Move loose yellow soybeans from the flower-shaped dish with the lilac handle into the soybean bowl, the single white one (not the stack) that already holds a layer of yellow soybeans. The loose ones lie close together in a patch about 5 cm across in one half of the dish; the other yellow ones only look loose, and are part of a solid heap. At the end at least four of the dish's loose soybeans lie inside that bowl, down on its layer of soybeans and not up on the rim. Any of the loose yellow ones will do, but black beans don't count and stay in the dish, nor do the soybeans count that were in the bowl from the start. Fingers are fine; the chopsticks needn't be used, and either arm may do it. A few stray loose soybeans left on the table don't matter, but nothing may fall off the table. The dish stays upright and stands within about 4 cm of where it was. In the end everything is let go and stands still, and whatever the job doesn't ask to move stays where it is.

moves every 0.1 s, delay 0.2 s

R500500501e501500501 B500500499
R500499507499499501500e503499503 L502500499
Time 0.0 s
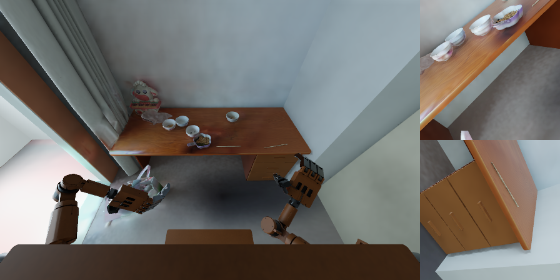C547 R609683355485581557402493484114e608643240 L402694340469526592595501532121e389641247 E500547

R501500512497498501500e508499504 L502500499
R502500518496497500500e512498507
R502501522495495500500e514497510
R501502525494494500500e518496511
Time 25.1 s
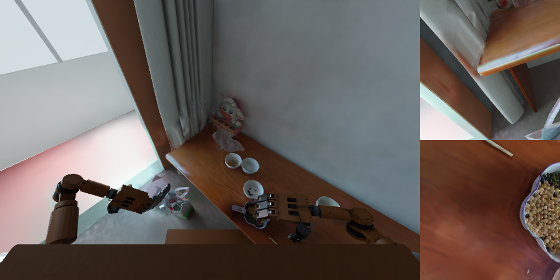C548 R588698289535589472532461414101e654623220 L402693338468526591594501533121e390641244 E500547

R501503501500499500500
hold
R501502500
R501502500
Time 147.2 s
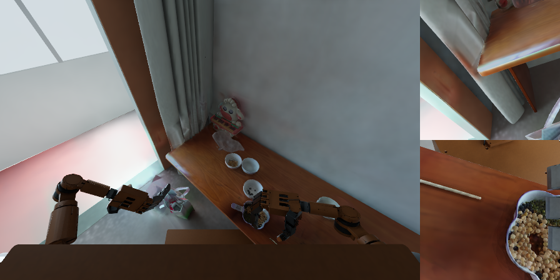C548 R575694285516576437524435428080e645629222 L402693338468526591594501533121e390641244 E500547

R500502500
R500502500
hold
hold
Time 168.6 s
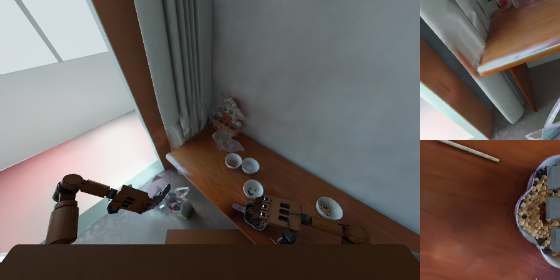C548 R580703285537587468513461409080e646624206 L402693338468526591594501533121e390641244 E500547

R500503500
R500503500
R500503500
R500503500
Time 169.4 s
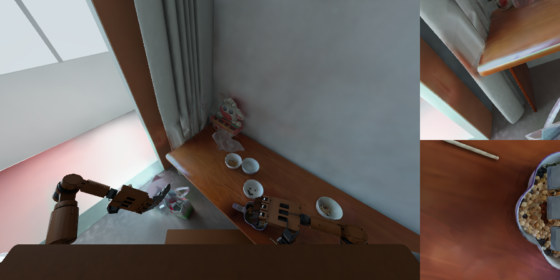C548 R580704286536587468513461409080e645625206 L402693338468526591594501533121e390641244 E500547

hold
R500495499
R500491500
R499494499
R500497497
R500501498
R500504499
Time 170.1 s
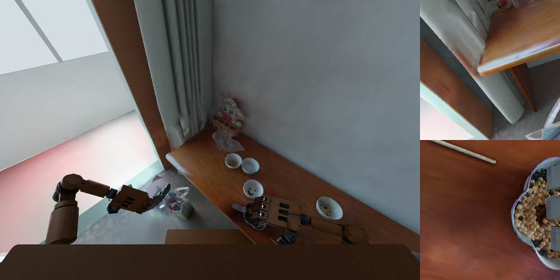C548 R579702285537588468514461409080e645624206 L402693338468526591594501533121e390641244 E500547

R500504500
R500502500
R500502500
R500503500
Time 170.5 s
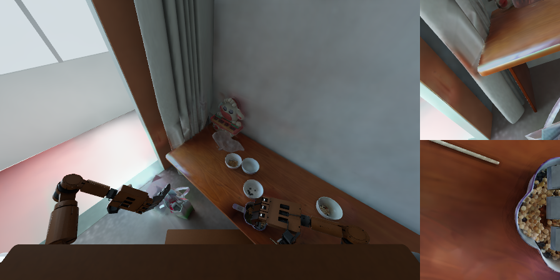C548 R580704284537587468513461409080e645624206 L402693338468526591594501533121e390641244 E500547

R500503501
R500503500
R500503500
R500503500
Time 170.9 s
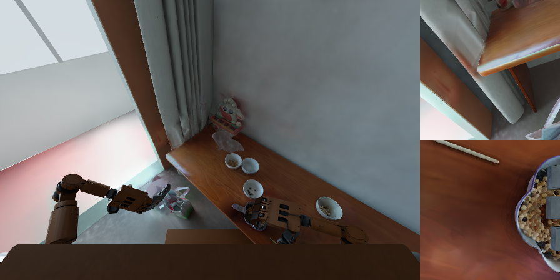C548 R580704285536587468513461409080e645624206 L402693338468526591594501533121e390641244 E500547

R500503500
R500503500
hold
R500502500
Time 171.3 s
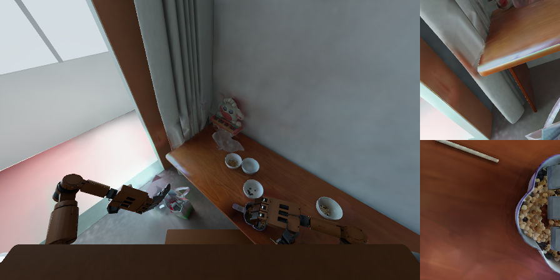C548 R579705285536588468513461409080e644625206 L402693338468526591594501533121e390641244 E500547

R501503500
R501503500
R500503500
R500503500
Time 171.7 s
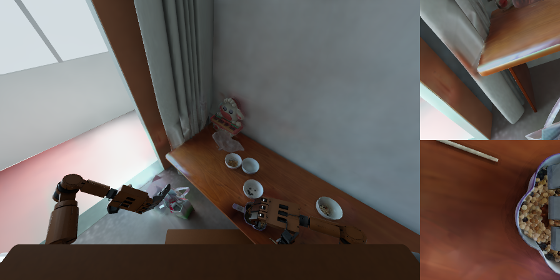C548 R579706285536588468513461409080e644625206 L402693338468526591594501533121e390641244 E500547

R501502500
hold
hold
hold
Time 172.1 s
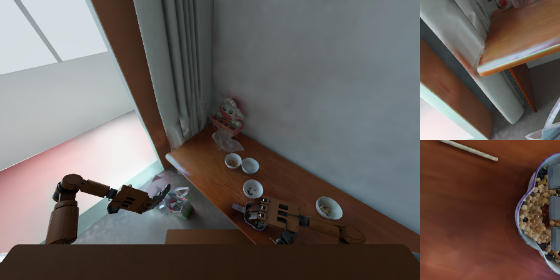C548 R579706285536588468513461409080e643625206 L402693338468526591594501533121e390641244 E500547

R501496500
R501491500
R500490500
R500490500
R502494499
R503498499
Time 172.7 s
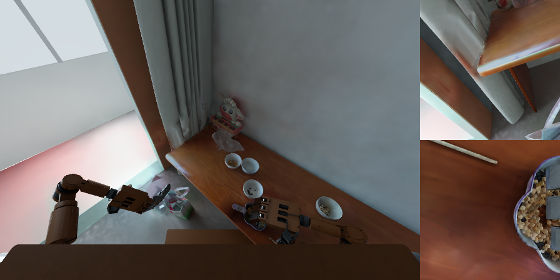C548 R579703284536588468514461409080e645624206 L402693338468526591594501533121e390641244 E500547

R502501499
R501503500
R500503500
R499503500
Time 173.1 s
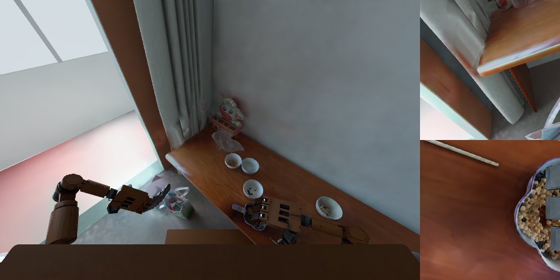C548 R580703284537587468513461409080e645624206 L402693338468526591594501533121e390641244 E500547

R500503500
R500503500
hold
R500502500
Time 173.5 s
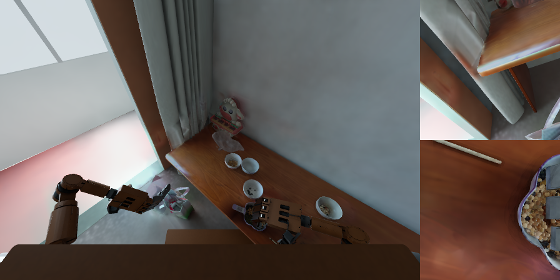C548 R580705284537587468513461409080e645624206 L402693338468526591594501533121e390641244 E500547

R500503500
R500503500
R500503500
hold
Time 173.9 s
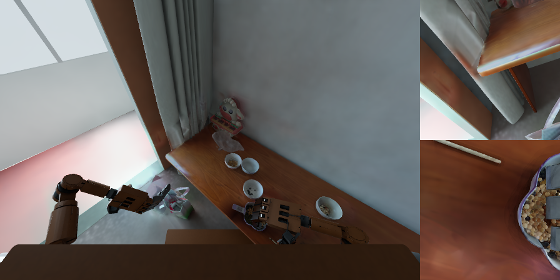C548 R580705284536587468513461409080e644624206 L402693338468526591594501533121e390641244 E500547

R501502500
R501503500
R500503500
R500503500
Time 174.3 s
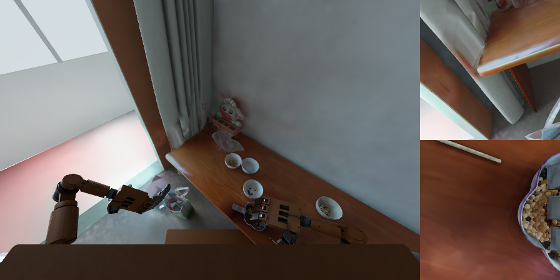C548 R580706284536588468513461409080e644625206 L402693338468526591594501533121e390641244 E500547

R500503500
hold
hold
hold
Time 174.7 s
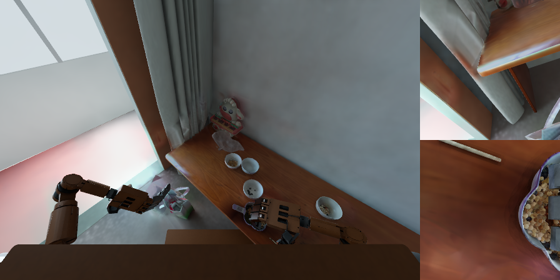C548 R580707284536588468513461409080e644625206 L402693338468526591594501533121e390641244 E500547

hold
R501495500
R501490500
R501489500
R501490500
R499494500
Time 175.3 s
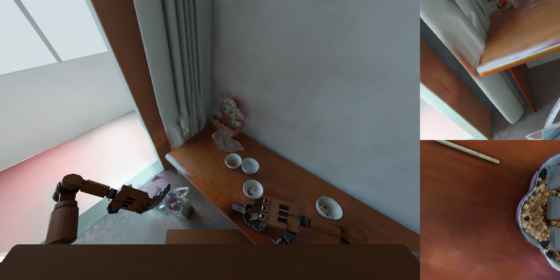C548 R579704284536588468514461409080e645624206 L402693338468526591594501533121e390641244 E500547

R498497500
R498499500
R499501501
R500502501
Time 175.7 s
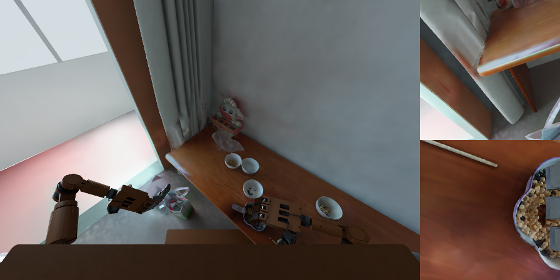C548 R579702284537588468514461409080e645624206 L402693338468526591594501533121e390641244 E500547

R500503500
R500503500
hold
R500501500
